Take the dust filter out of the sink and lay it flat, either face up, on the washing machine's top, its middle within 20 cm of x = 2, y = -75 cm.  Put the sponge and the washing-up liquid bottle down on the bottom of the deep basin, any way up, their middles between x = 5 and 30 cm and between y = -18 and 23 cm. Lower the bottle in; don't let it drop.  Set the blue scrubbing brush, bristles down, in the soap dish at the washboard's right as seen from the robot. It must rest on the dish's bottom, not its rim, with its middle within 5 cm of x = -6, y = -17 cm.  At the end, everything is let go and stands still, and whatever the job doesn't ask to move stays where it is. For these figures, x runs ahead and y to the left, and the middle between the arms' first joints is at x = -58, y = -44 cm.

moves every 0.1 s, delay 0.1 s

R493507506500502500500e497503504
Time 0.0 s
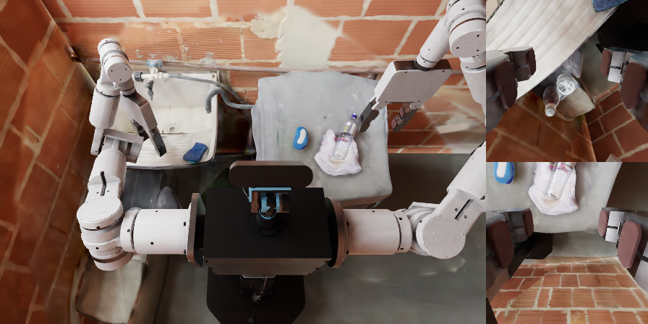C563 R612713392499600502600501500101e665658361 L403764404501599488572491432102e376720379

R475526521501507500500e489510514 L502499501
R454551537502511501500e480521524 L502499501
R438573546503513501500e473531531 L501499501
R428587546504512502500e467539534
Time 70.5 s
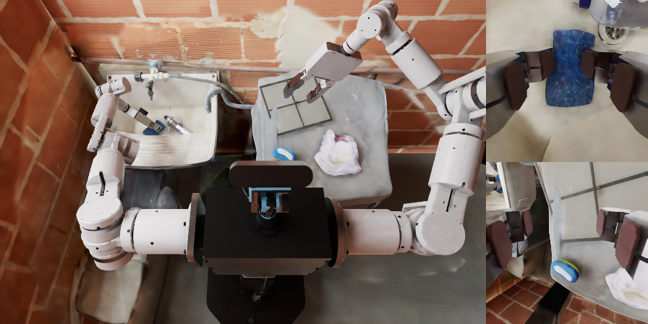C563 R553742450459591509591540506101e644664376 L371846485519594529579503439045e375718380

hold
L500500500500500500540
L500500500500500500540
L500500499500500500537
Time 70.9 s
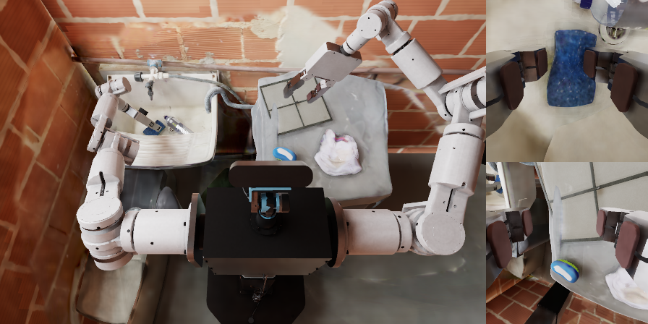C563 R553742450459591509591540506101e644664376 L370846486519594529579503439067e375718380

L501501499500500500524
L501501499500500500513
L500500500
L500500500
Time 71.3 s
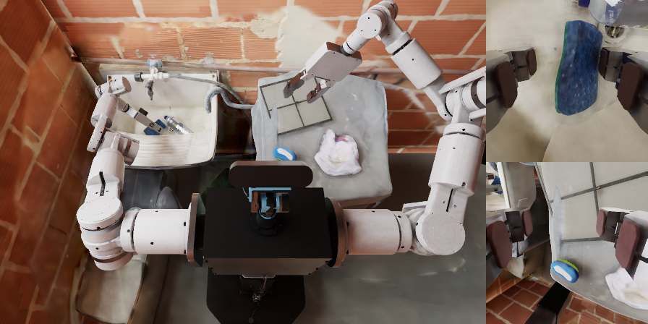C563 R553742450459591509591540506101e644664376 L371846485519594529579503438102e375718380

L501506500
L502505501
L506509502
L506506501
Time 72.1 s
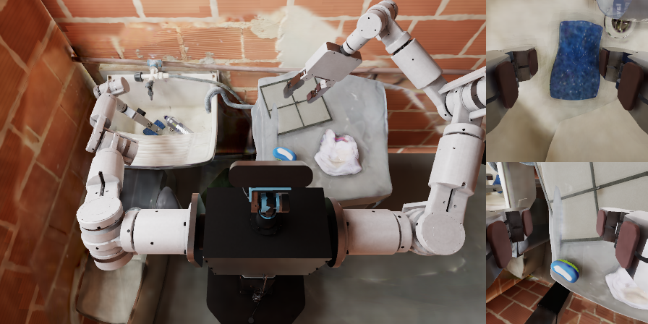C563 R553742450459591509591540506101e644664376 L367846484518594528579503439100e374718380

L523513504
L526516506501502498500
L529519508501502497500
L535523508501503497500
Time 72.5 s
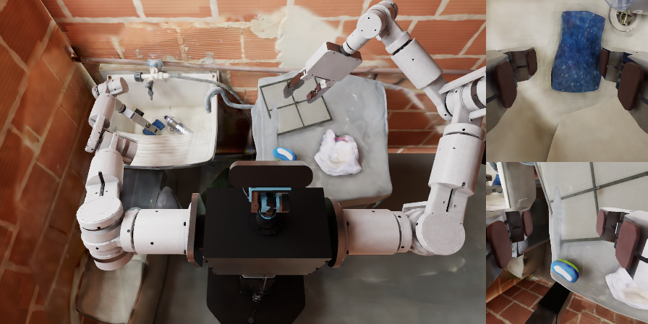C563 R553742450459591509591540506101e644664376 L363846483515595528581504441101e373718380

L541521509501504496500
L545519508501505495500e513513502
L549515510502506495500e514513502
L551513509502506494500e514513502
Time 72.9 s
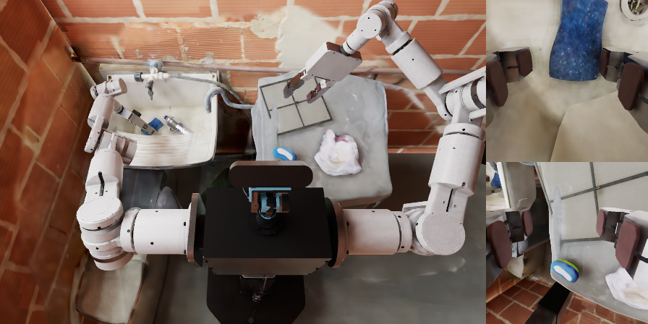C563 R553742450459591509591540506101e644664376 L360846481514596526581505442102e373718379

L554513515504506494500e515514502
L550510512504506494500e513512502
L555509518505505493500e514513502
L525505506502503497500e506506501
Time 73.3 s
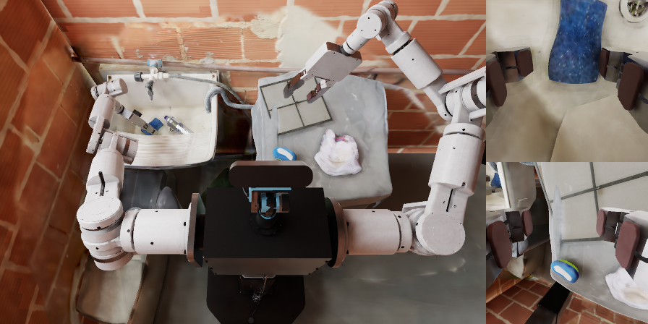C563 R553742450459591509591540506101e644664376 L361847481514595526581505442099e374718379

L552505519505505494500e513511502
L553507521506503493500e513512502
L552504519506504493500e513511502
L557504525507504492500e514512503
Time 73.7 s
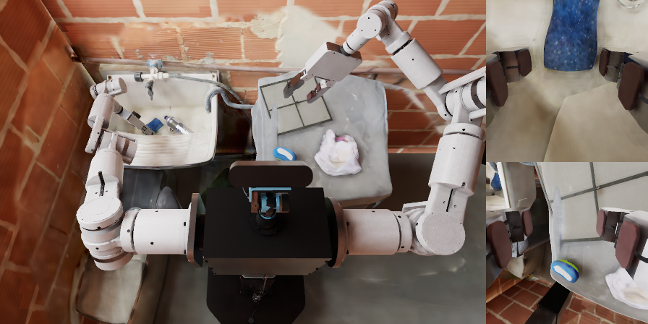C563 R553742450459591509591540506101e644664376 L360847477513597523579504439101e373718379

L556502531508502492500e514512502
L548503524507504494500e512510502
L548501520507505494500e510507503
L520499506503503498500
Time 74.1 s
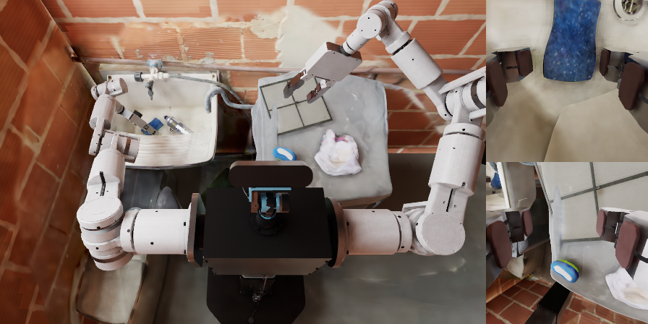C563 R553742450459591509591540506101e644664376 L363847481515595526581503441101e375720379

L534501509504503496500e507503503
L540503511504504495500e509504504
L524503505503502497500e504496505
L508501501e493488504
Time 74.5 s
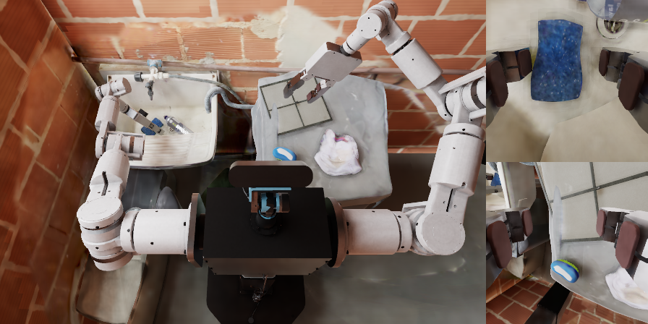C563 R553742450459591509591540506101e644664376 L370847483519594529578504437100e379723379

L506500501e483482504
L506499501e474485501
L505499500e470495497
Le469501495
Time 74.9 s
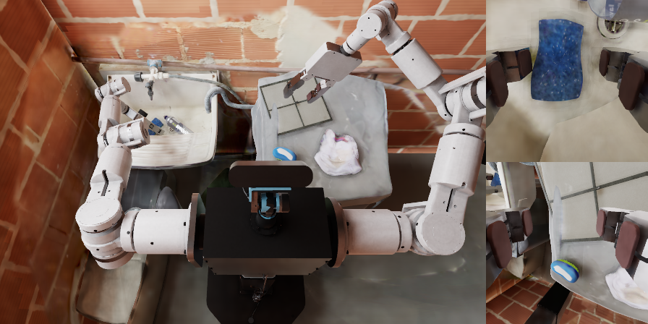C563 R553742450459591509591540506101e644664376 L370847483519594529579503438101e384720381

Le469502495
Le469502495
Le468503495
Le468504495
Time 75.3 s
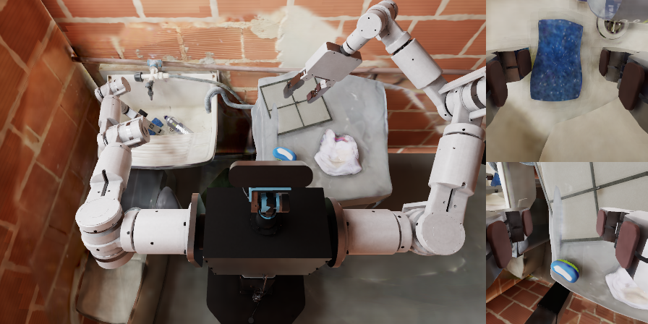C563 R553742450459591509591540506101e644664376 L370847483519594529579503438101e384719381

Le468505494
Le468505494
Le468504495
Le468504495
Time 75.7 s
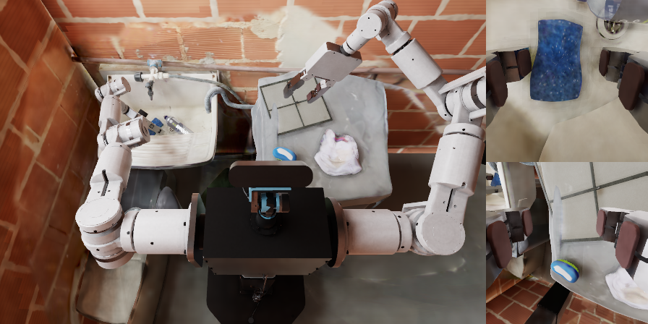C563 R553742450459591509591540506101e644664376 L371847483519594529579503438102e384719381

Le468504494
Le468504494
Le468505494
Le468505494
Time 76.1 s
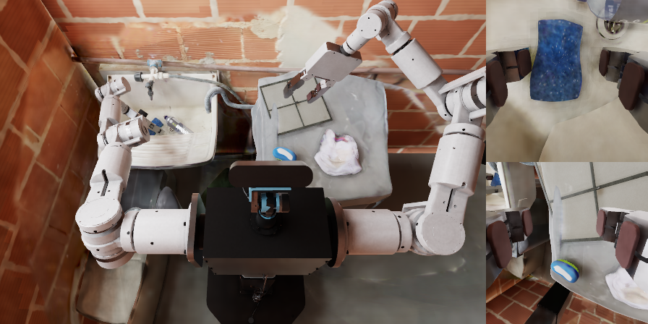C563 R553742450459591509591540506101e644664376 L371847483519594529579503438102e384719381

Le468505494
L496498502500499500500e498499500
L486491506501497501500e494499499
L472482512502496502500e489500498
L464472519504494502500e484500496
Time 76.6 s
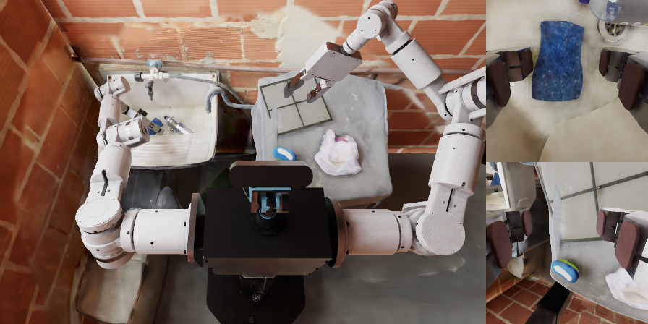C563 R553742450459591509591540506101e644664376 L367844485518594531581504441101e383719381

L459465521505494503500e480501494
L463461522505495503500e477501493
L500500500500500500500
L500500500500500500500
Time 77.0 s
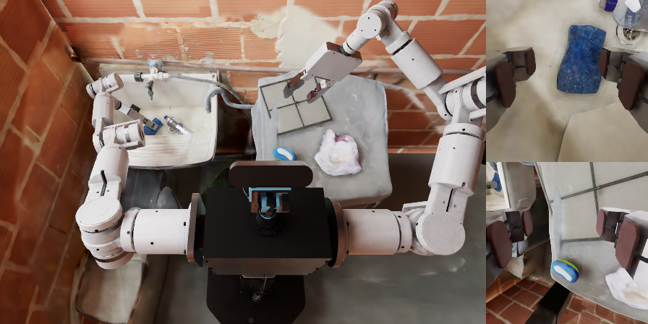C563 R553742450459591509591540506101e644664376 L362840487516593533583505444101e380719380

L506500500
L503500500
hold
hold
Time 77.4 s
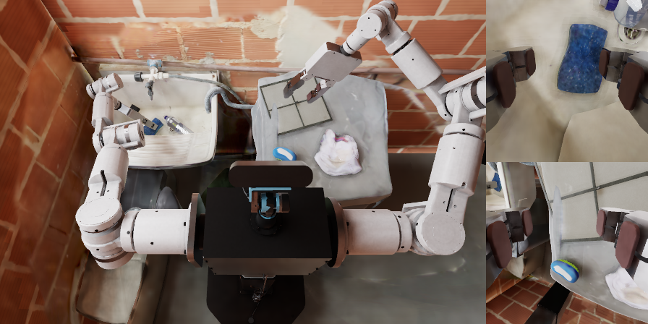C563 R553742450459591509591540506101e644664376 L361840487516593533583506445101e379719380

L497498502e499500500
L490491506501498501500e495500499
L481482510502497502500e492502497
L477474515504497502500e487501496
L478469517504498502500e483499495
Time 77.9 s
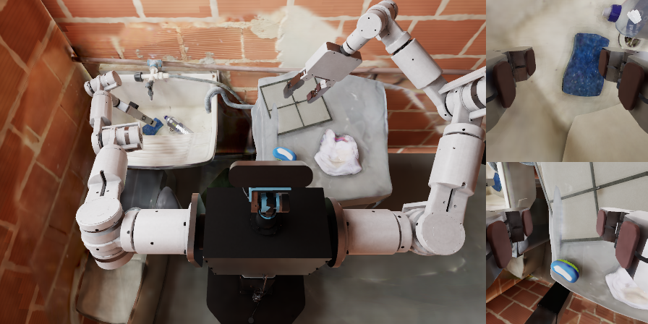C563 R553742450459591509591540506101e644664376 L361837489516593534584506446101e378719380

L500500500500500500500
L500500500500500500500
L482485511504499503500
L497495504
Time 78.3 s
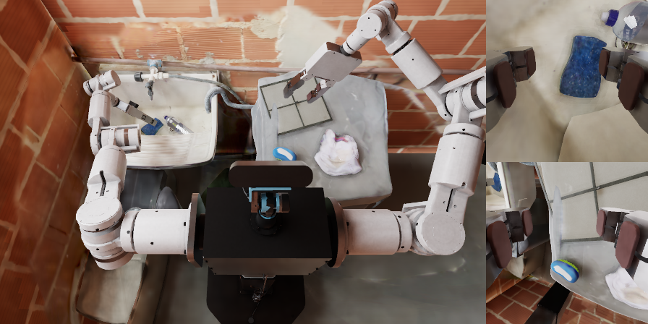C563 R553742450459591509591540506101e644664376 L361834491517592536586504449102e377720379

L492496503502501503500
L502504498
L497501501502500502500
L501504499e499518493
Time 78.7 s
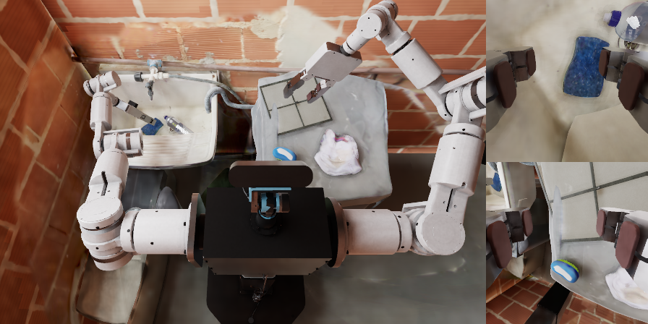C563 R553742450459591509591540506101e644664376 L360834491515592536585507448101e377725378

L501503499
L499498501e497501499
L498489506501500501500e494499498
L497480510502501501500e489497497
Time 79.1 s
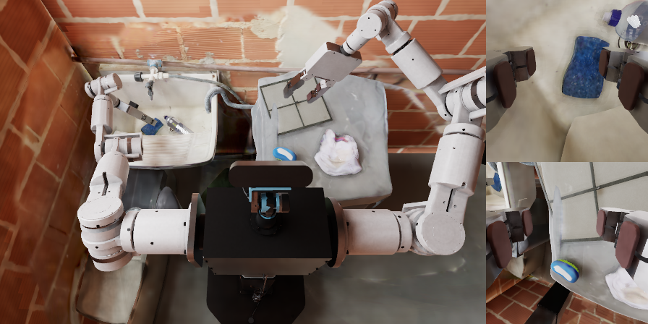C563 R553742450459591509591540506101e644664376 L361834491515592537585507448101e376728376

L500475511503502501500e484492497
L504473509502503501500e481490496
L511477504500505501500e479485497
L515486495498505501500e479484497
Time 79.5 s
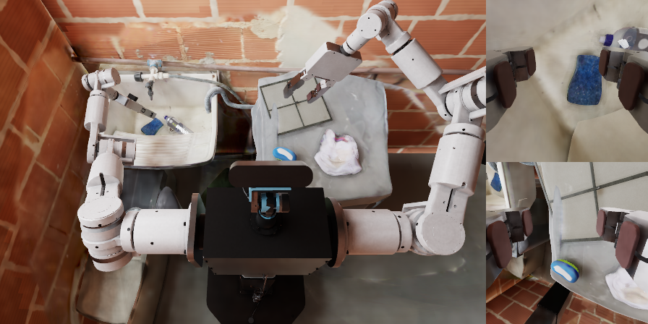C563 R553742450459591509591540506101e644664376 L363824495516591539583509445101e369725375

L518495486496504500500e479487495
L520504478495504500500e482488495
L517509475494504500500e485490495
L513510476494503500500e491491498
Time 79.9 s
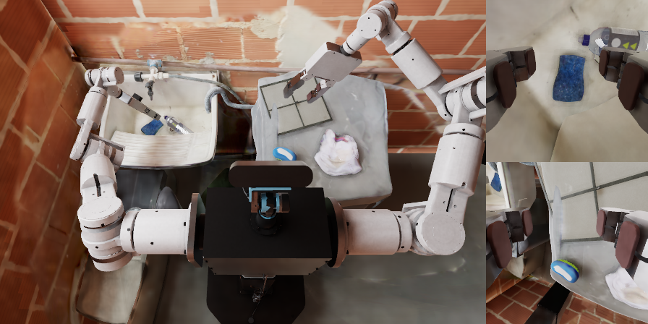C563 R553742450459591509591540506101e644664376 L372823489519593533580505440101e362719373

L506508484496502500500e494495498
L502503494e497498499
hold
hold
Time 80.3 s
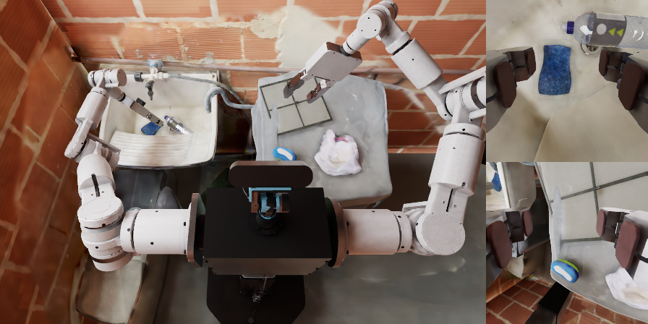C563 R553742450459591509591540506101e644664376 L374826483520594528578502438101e359717373

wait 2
L503492497e497498499
L511474489498502499500e492490497
L519453476496506498500e488479498
L523437463494509498500e484471496
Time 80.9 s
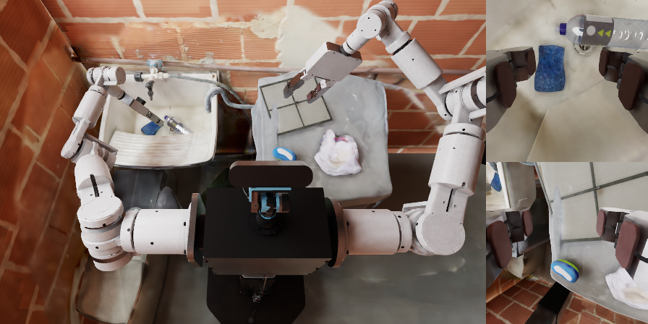C563 R553742450459591509591540506101e644664376 L379815478523595523576498435101e356713371

L520432449492510500500e482467493
L514434440491510502500e481467491
L506443437492511504500e482470489
L499457445494509504500e485477489
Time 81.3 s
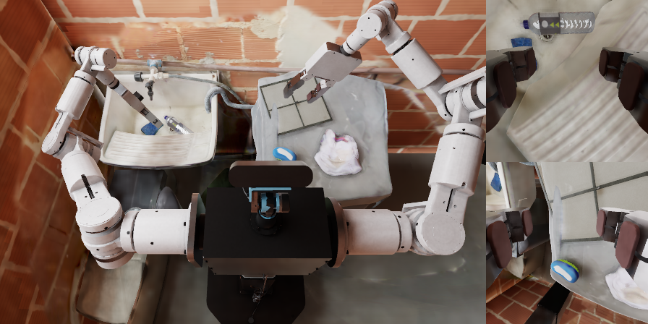C563 R553742450459591509591540506101e644664376 L386792457524597509567490426101e350702369

L496474465496505503500e491486493
L497490488498502502500e498493498
L500498499
hold
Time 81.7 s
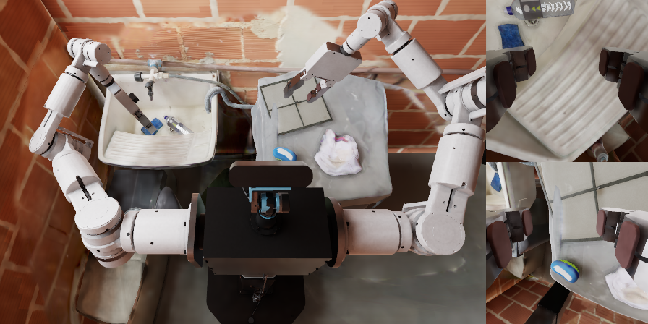C563 R553742450459591509591540506101e644664376 L385782445520598502563489423101e346696366

hold
hold
L510501501501502500500e502502502
L538504505502508500500e514505512
L575507507502517499500e531509525
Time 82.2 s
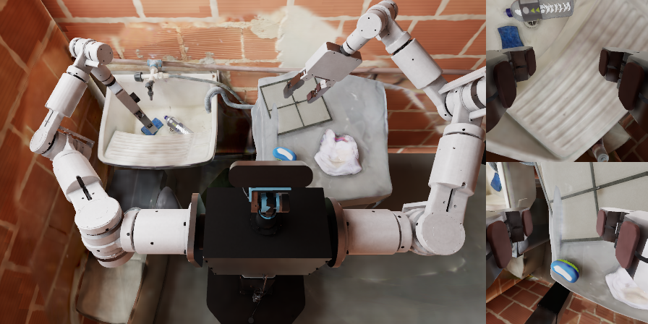C563 R553742450459591509591540506101e644664376 L388782445520598503560490421101e349697368

L611507505503524499500e549511535
L639504497506529498500e563513537
L659499484508534497500e574512536
L668493466508536497500e584509532
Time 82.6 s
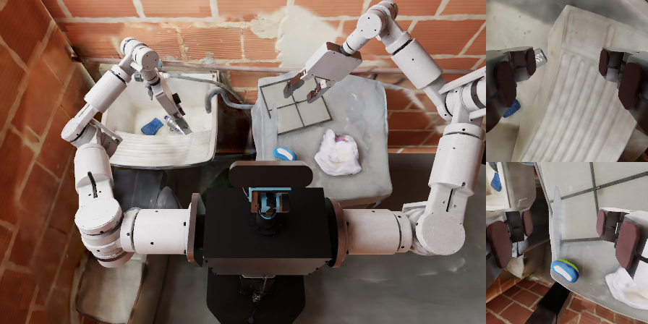C563 R553742450459591509591540506101e644664376 L437785446523597502528495404101e368701380

L600494474505521498500e552504517
L598489464505521497500e552503511
L626483445508528495500e570503511
L591487456505521496500e549502506
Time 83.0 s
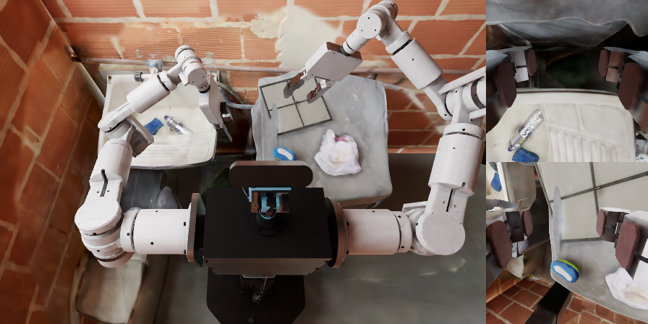C563 R553742450459591509591540506101e644664376 L488781432528596501490504401101e394704388

L573486456505518497500e544500502
L586481443507521495500e553498499
L584479437506521494500e551498497
L547488461504512497500e531498497
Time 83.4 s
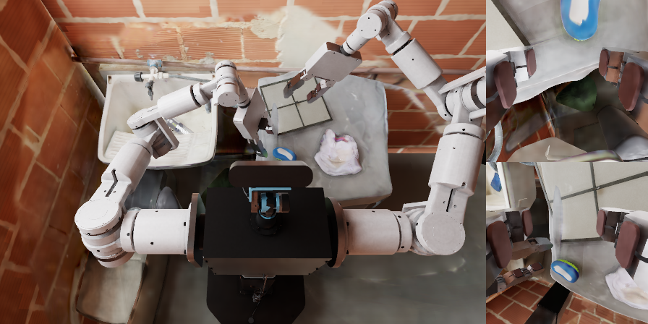C563 R553742450459591509591540506101e644664376 L525774410535594500461514409101e415704390

L518495484501505499500e514498498
L503499497
hold
hold
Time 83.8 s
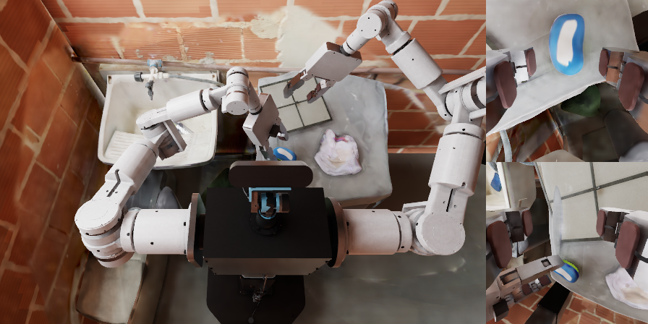C563 R553742450459591509591540506101e644664376 L533772403536593499455517412101e422704389

hold
L506511501e510511497
L516532500498499502500e527531491
L518537496497499502500e532535488
L511520494e517519492
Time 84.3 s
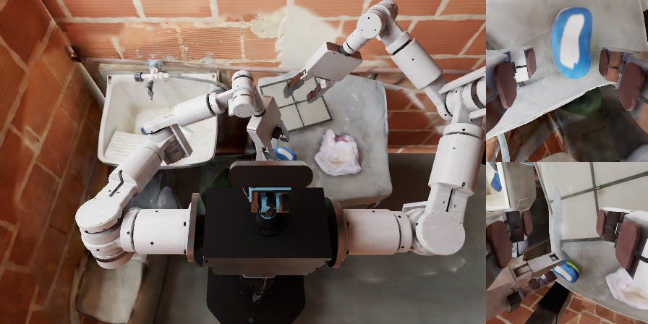C563 R553742450459591509591540506101e644664376 L537782404534594498456514412101e427710387

L503505497
hold
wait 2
L500500500500500500460
L500500500500500500460
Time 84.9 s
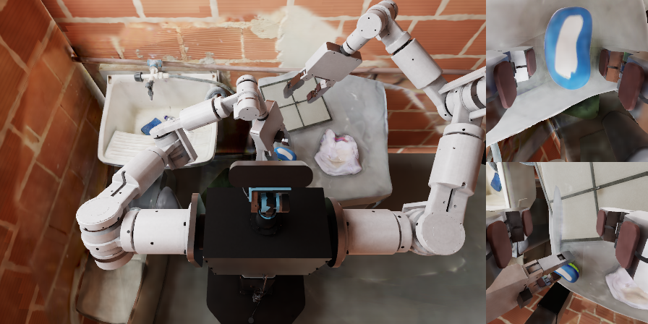C563 R553742450459591509591540506101e644664376 L538783403534594497456514412065e430714386

hold
hold
hold
hold
